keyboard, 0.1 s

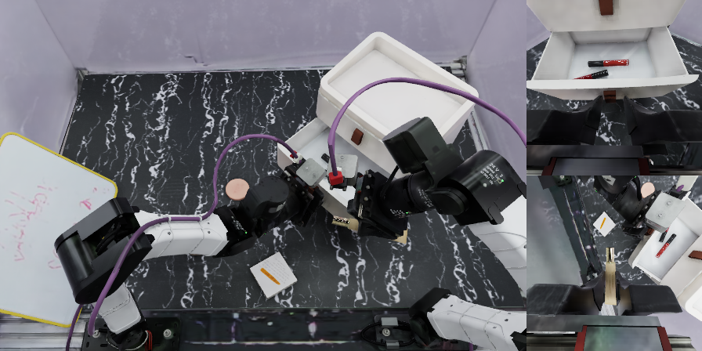R 149 680 309, -58 80 15, 25 0 97, 21. L 82 832 450, 71 32 63, 66 2 -75, 44. Camera 950, -3 86 51, 100 3 0

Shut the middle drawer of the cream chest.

R> x21 L> d6 w7
